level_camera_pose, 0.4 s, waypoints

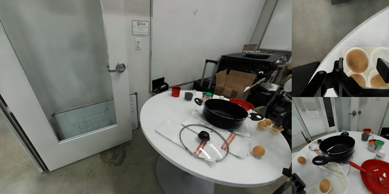R 793 459 530, 0 100 -3, -93 -1 -37, 55. Camera 516, 0 46 89, 100 -1 0
R698615382500600497407499463055

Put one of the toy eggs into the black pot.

R698617383500600500408500461056
